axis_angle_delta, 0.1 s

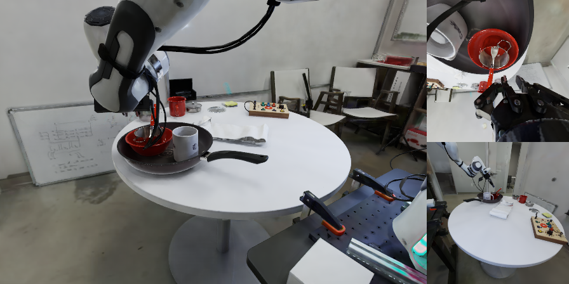R 723 332 145, 56 -20 -81, 36 93 2, 32. Camera -18 480 402, 75 -47 -45, -52 -85 2

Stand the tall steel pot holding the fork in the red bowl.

position: -0.9 -0.3 3.9; rotation: -0.78 0.41 0.48 1.3; gripper: 3.2
